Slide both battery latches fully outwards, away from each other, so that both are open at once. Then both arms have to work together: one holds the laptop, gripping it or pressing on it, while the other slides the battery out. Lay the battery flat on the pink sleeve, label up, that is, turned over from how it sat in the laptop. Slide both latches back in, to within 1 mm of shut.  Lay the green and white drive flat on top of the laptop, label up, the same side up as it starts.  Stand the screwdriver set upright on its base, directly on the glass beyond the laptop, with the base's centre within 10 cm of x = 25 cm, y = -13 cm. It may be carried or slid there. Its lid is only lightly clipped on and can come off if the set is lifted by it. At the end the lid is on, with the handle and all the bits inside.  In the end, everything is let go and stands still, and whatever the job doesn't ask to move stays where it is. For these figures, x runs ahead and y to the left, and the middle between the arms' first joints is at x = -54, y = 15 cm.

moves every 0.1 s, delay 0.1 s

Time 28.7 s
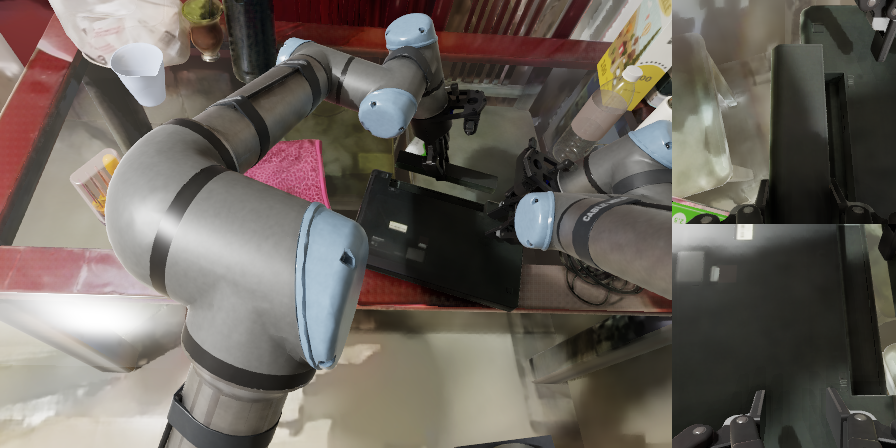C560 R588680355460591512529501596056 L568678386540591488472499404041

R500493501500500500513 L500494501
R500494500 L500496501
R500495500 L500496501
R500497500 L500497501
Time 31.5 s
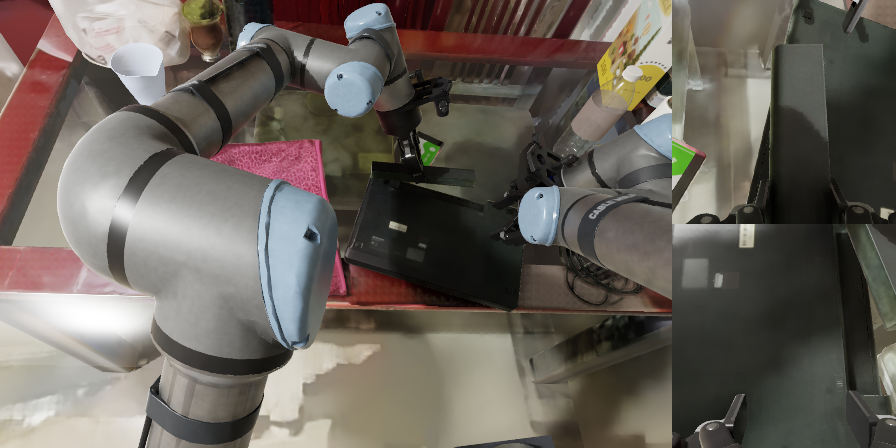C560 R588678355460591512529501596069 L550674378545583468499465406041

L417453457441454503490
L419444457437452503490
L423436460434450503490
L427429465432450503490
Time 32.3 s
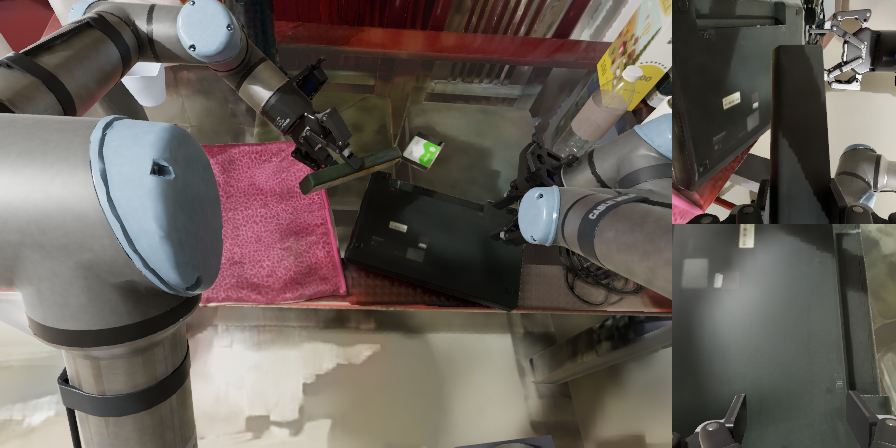C560 R588678355460591512529501596069 L514646361580536452543410505041

L449435497441462499490
L455443501447466498490
L461452503454471498490
L468462504463477498490
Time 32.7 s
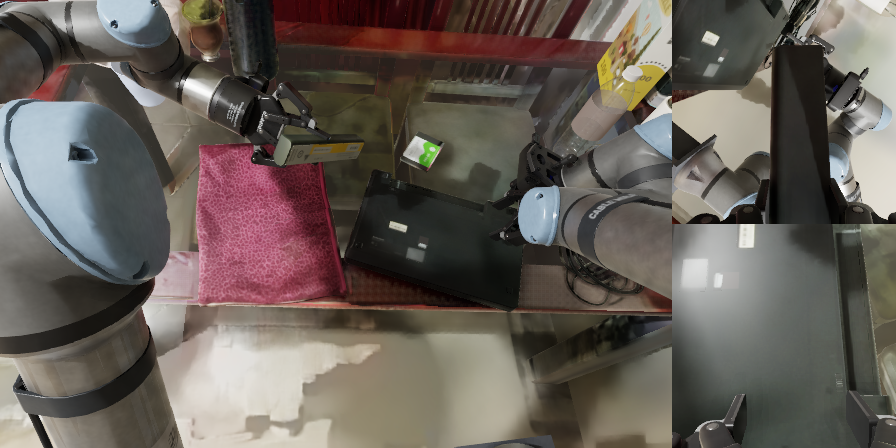C560 R588678355460591512529501596069 L502632360593515467532425558041

L476473504473484498490
L484482502483490498490
L490489501490494499490
L495494500495497499490
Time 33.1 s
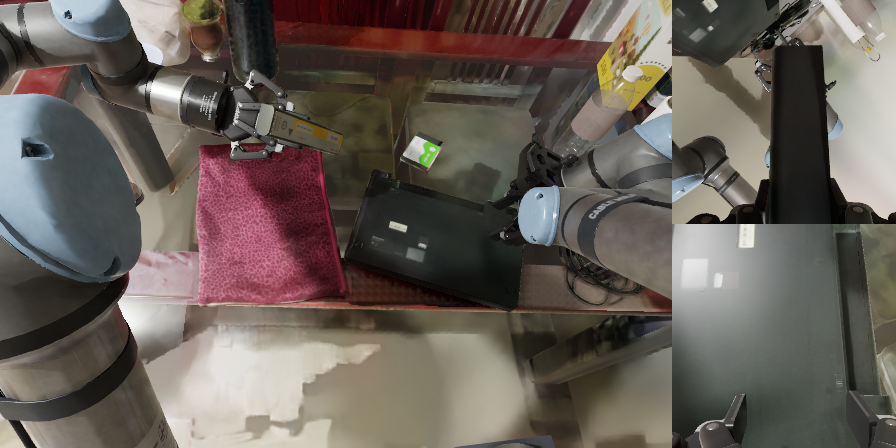C560 R588678355460591512529501596069 L497626361597507477522439576041

L497496500
L498497500
L499498500
hold
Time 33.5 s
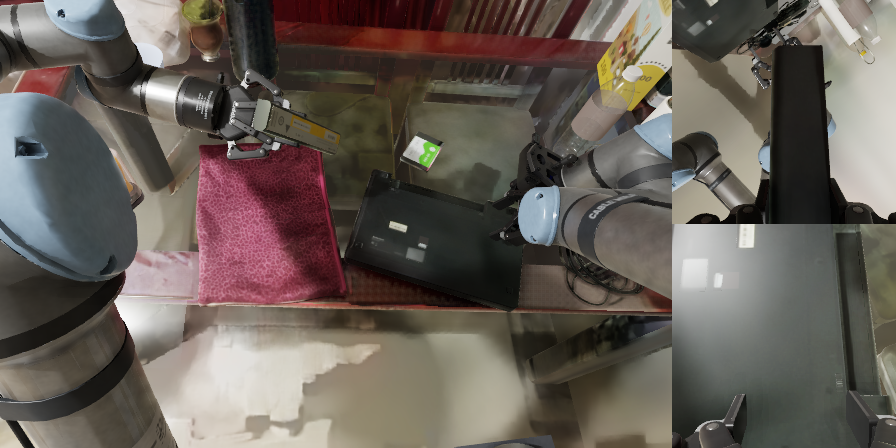C560 R588678355460591512529501596069 L497625361597506478521441578041

hold
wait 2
R496498502501499499500
R487494508504498497500
R472487515507496494500
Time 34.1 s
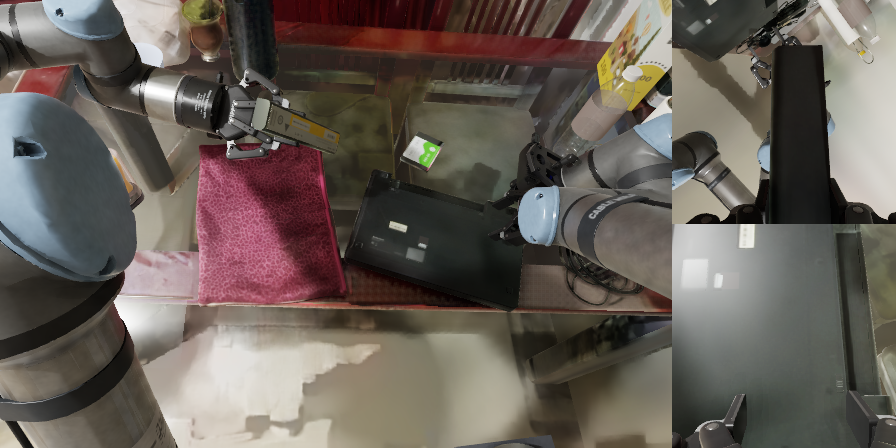C560 R587678356460591512528500596069 L496625361597506478521441578041

R452477524512494492500
R431465530518493490500
R411453533523492490500
R392440532528492492500
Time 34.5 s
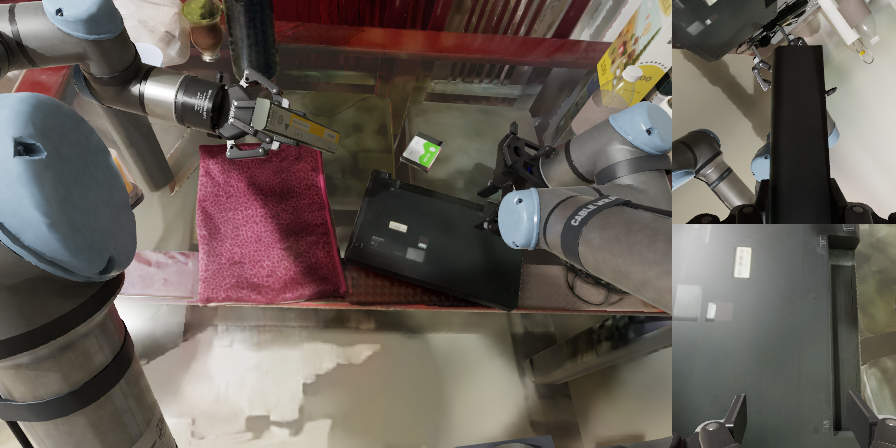C560 R575672361466592520523488597069 L496625361597506478521441578041

R412450523523493495500
R401440517525494499500
R393432509526494503500
R413444504521496503500
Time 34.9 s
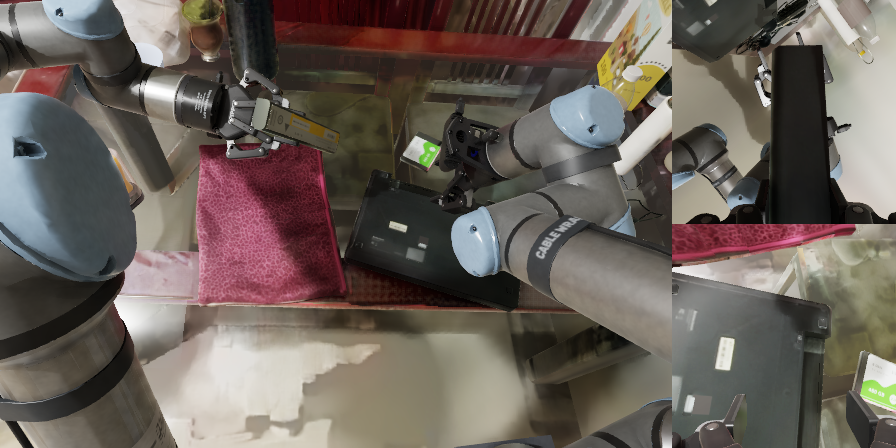C560 R551659367468587537516467593069 L496625361597506478521441578041

R404434496523496507500
R401429487523496510500
R398423479523496514500
R420438481518497512500
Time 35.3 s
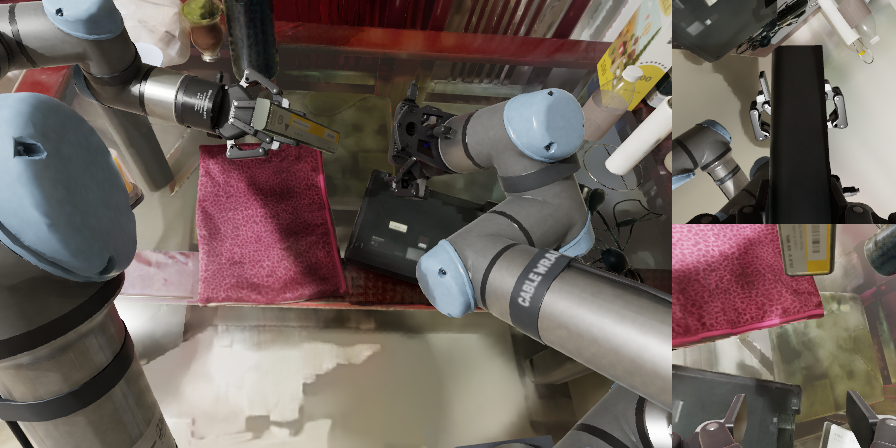C560 R528643366461577551515451586069 L496625361597506478521441578041

R428441477515497513500
R441449476512498513500
R454458479509498511500
R468470485507499508500
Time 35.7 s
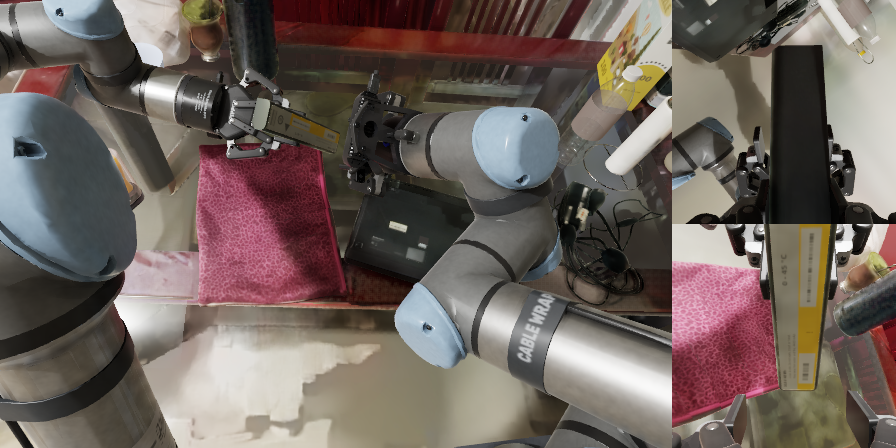C560 R511630361453565559519442579069 L496625361597506478521441578041

R481481490504499505500
R490490495502500503500
R496495497
R498497499
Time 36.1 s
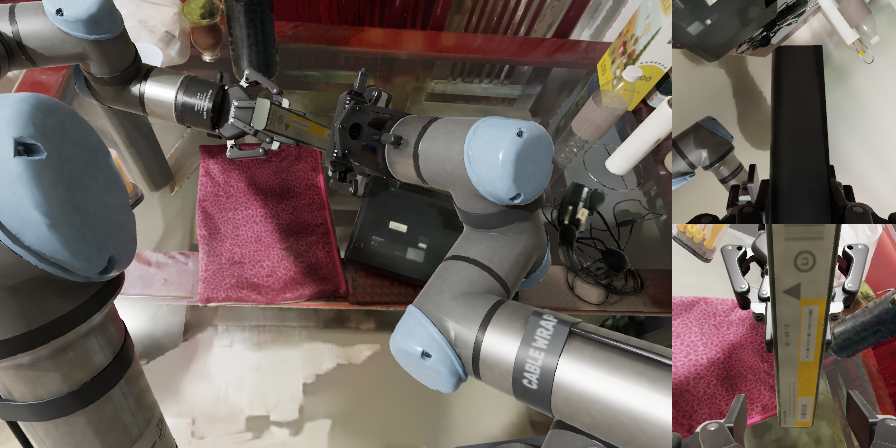C560 R506625358450561561521441578069 L496625361597506478521441578041

hold
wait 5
R499502502
R498504505
R496508508
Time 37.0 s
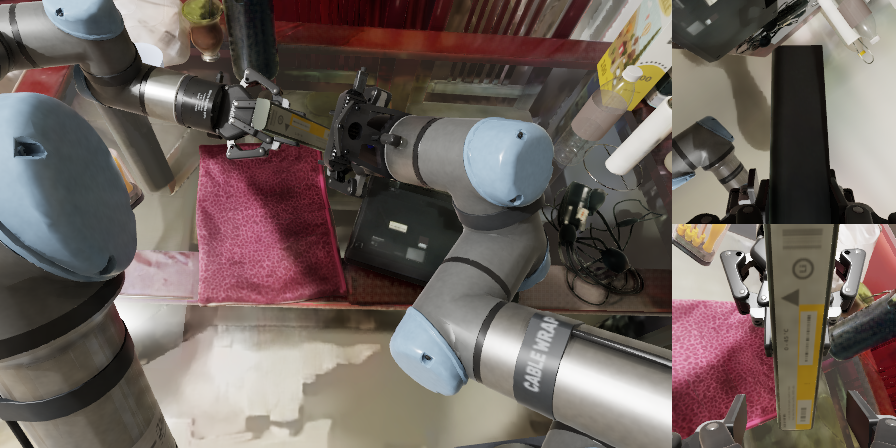C560 R506625358449561561522441577069 L496625361597506478521441578041

R493511512
R492513514
R491514515
R490514516
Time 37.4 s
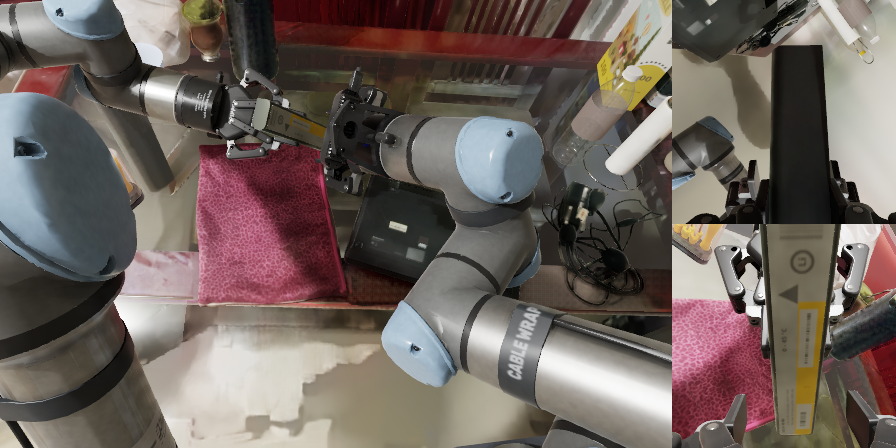C560 R504627361449561561522441577069 L496625361597506478521441578041

R490514516
R491513514
R491513513
R493511510
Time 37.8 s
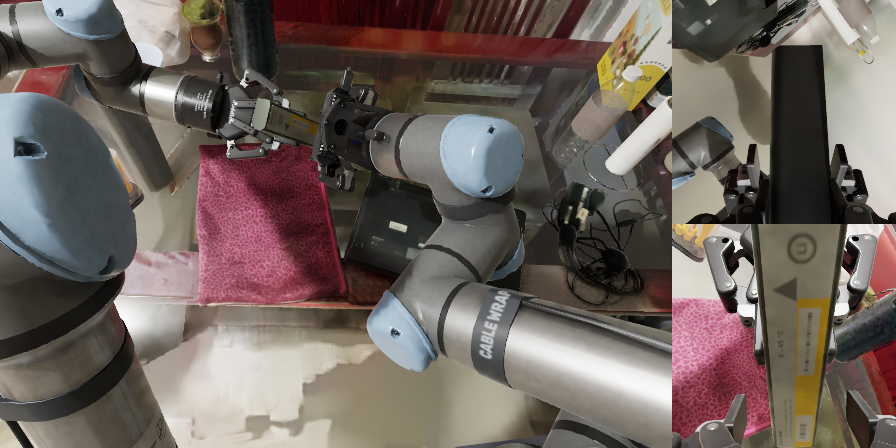C560 R502630365449561561522441577069 L496625361597506478521441578041

R494509508
R495506506
R497504504
R498503502500500499460
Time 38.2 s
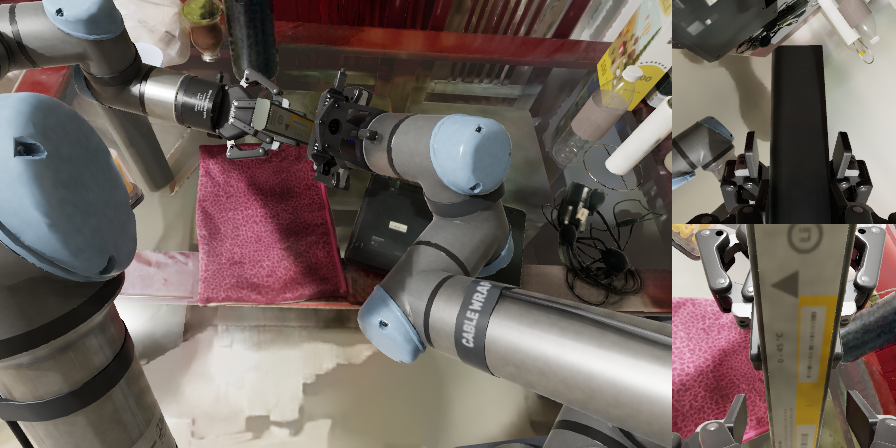C560 R501632367449561561522441577069 L496625361597506478521441578041

R498502501500500499460
R499502501500500499460
R499502501
R499501500500500500460
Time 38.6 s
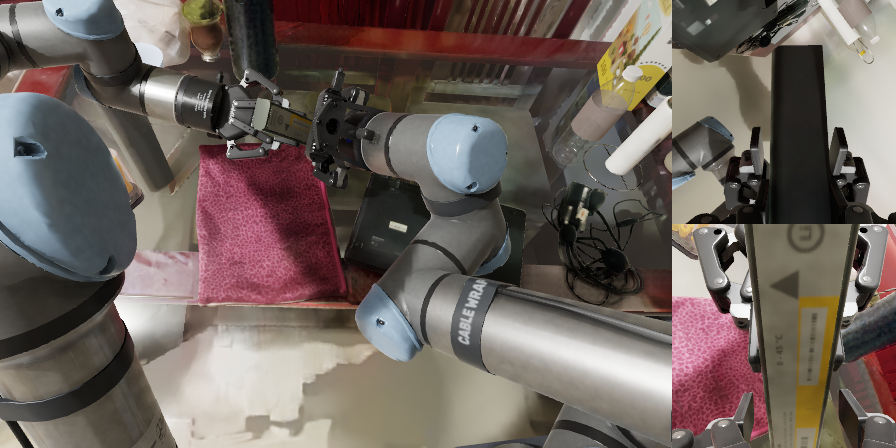C560 R500633367450561561521440577045 L496625361597506478521441578041

R500501500500500500460
R500500500500500500460
R500500500500500500460
R500500500500500500460 L500500499500500500530
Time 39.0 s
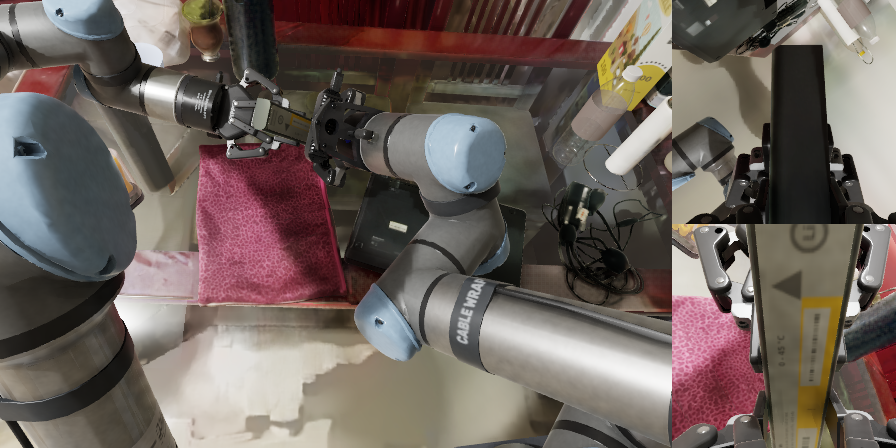C560 R500633367450561561521440577041 L496625361597506478521441578041

L500500500500500500530
L500500500500500500530
L500499500500500500530
L497499500500500500523
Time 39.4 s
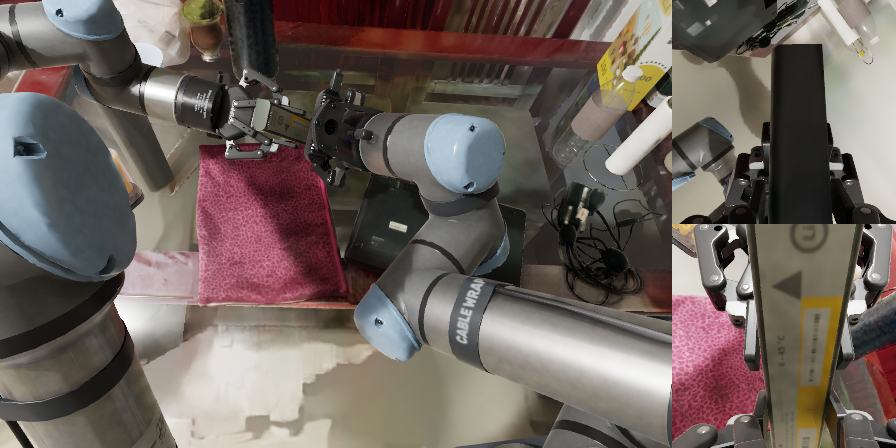C560 R500633367450562561521440578041 L496625361597506478521441578062

L495499501500500500507
L490499502
L485499503
L483499504
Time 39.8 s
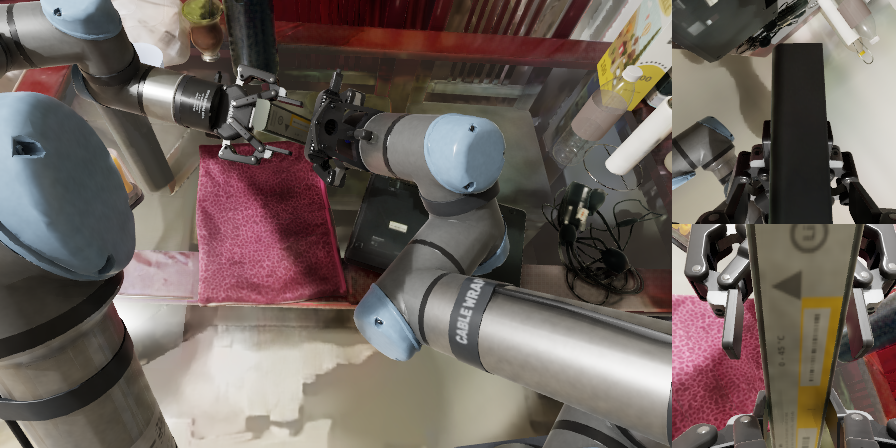C560 R500633367450562561521440578041 L495625361597506478521441578070

L482499505
L484499504
L486497504
L487495504
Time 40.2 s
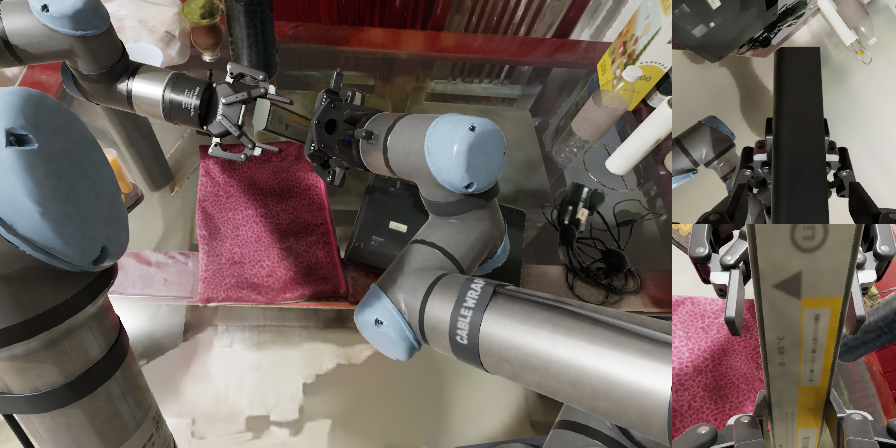C560 R500633367450561561521440577041 L491624362597506478521441578070

L488494503
L490495503
L492494502
L493494502
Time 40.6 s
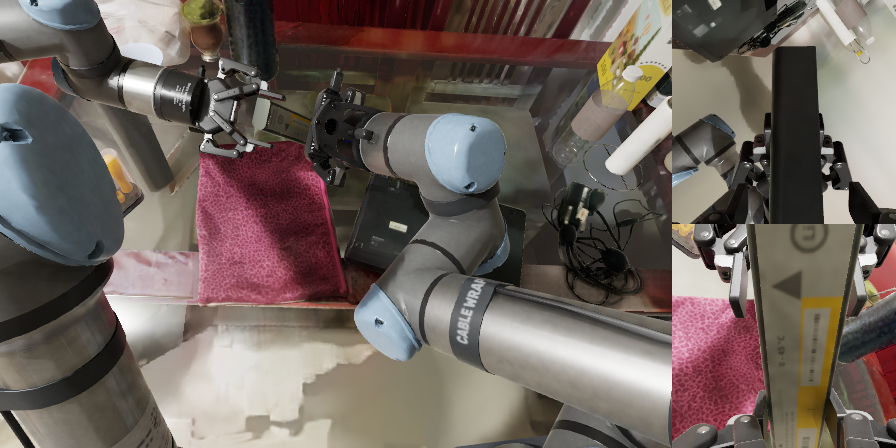C560 R500633367450561561521440577041 L489623362597506478521441578070

L493494502
L494493502
L494494502
L495494502
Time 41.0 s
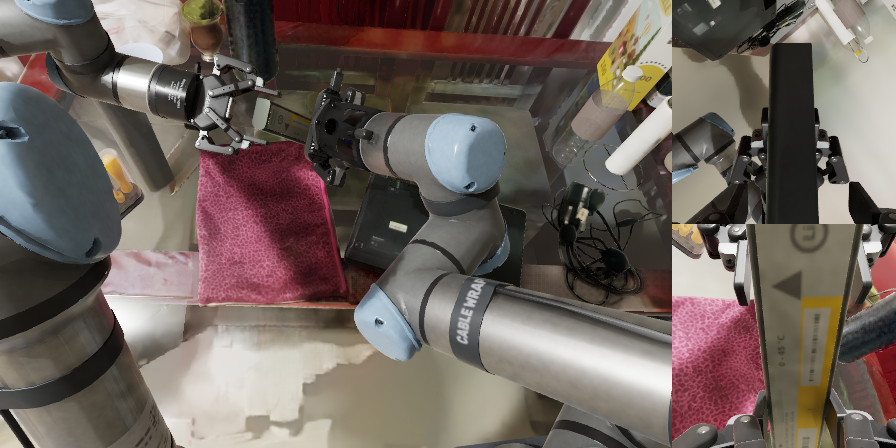C560 R500633367450561561521440577041 L487622363597506478521441578070

L495494502
L496495502
L496495501
L496496501
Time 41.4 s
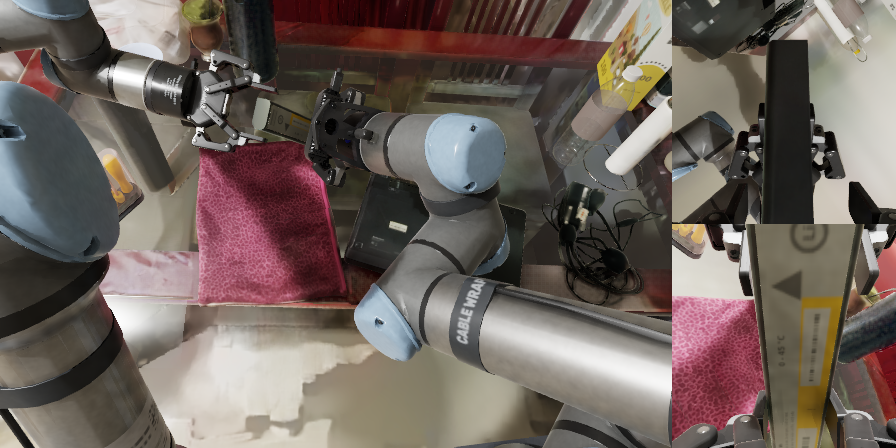C560 R500633367450561561521440577041 L486620363597506478521441578070

L496496501
L496496501
L497496501
L497496501
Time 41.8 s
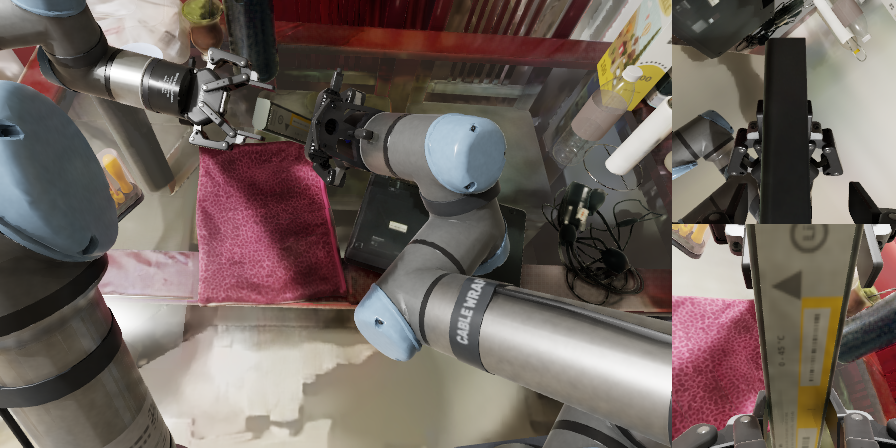C560 R500633367450561561521440577041 L486620363597506478521441578070

L497496501
L497495501
L497495501
L497495501
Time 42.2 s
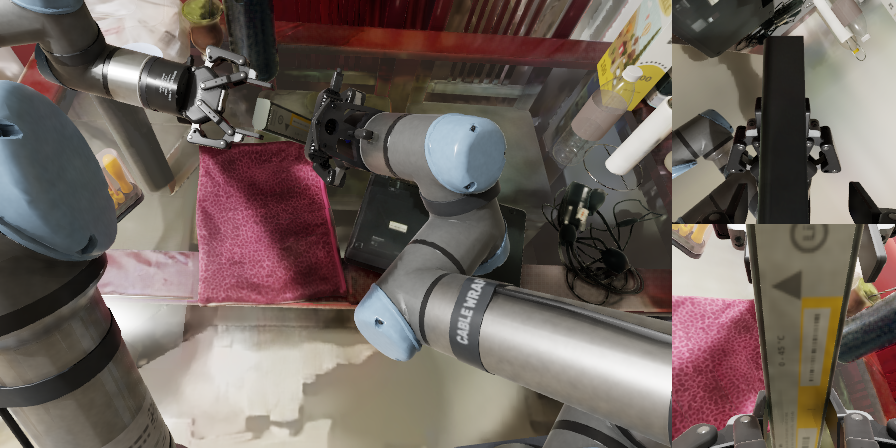C560 R500633367450561561521440577041 L485619363597506478521441578070

L497495501
L497496501
L498497501
L498498501
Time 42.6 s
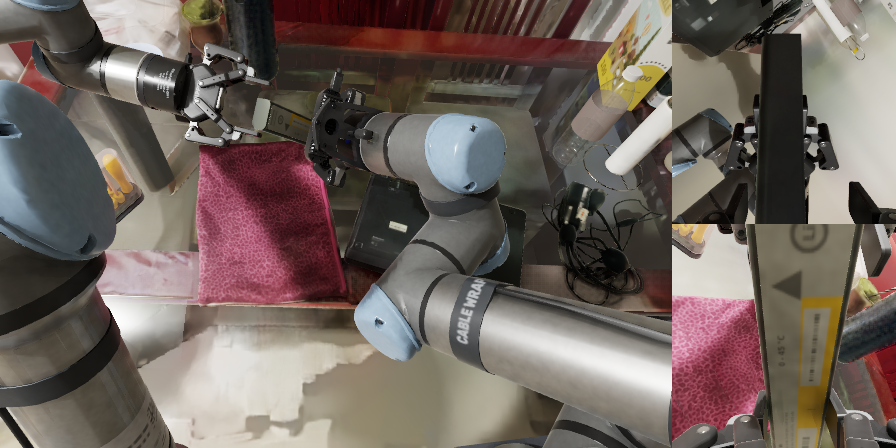C560 R500633367450561561521440577041 L485618363597506478521441578070

L499498500
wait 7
L499502500501500501500
L496504500504500501500
L491507499508500502500
L484512498514500502500
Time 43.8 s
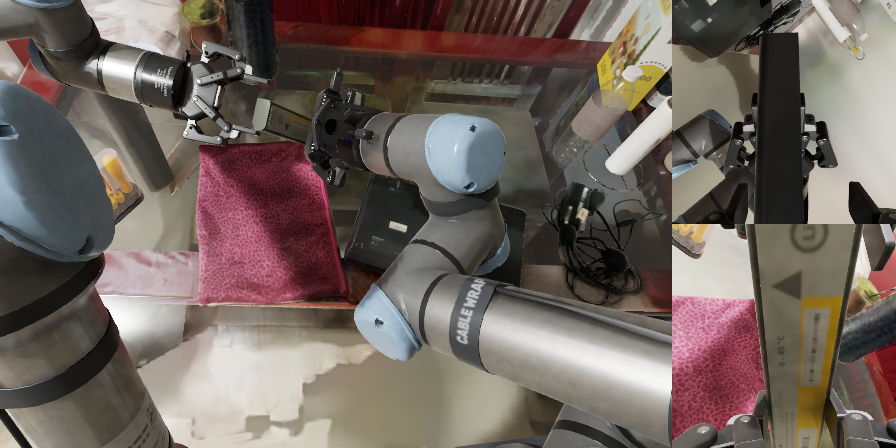C560 R500633367450561561521440577041 L484618363597507479521439577070

L477517497520500504500
L470522496526500505500
L463526496531500507500
L457530496535501509500
